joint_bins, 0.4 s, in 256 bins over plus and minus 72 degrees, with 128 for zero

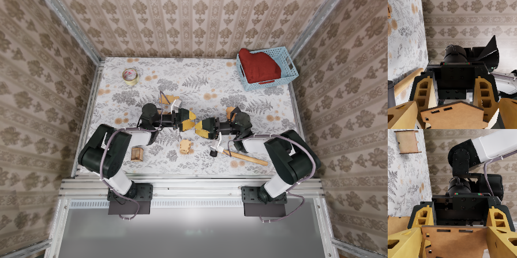R joints 28 106 35 69 -65 -91, 262 3 164, -5 100 -2, 3 2 100, 54. L joints -22 106 38 65 67 -88, 299 25 169, 3 -100 -2, 3 -2 100, 73. Camera 23 21 850, 33 0 -94, 2 -100 1

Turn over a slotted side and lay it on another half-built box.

129 128 128 129 127 129 118 128 128 128 129 128 127 200
